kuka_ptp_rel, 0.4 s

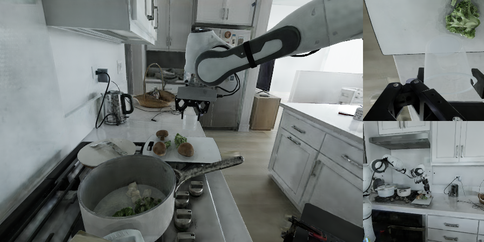R joints 11 11 -7 -102 -14 123 62, 665 11 155, 21 -20 -96, 78 63 3, 63. Camera 225 584 408, 61 -71 -35, -75 -66 5

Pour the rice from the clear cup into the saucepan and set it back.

PTP_REL {A1 0.17, A2 1.13, A3 -3.68, A4 -5.42, A5 -15.36, A6 11.44, A7 7.39}
GRIP(62.0)
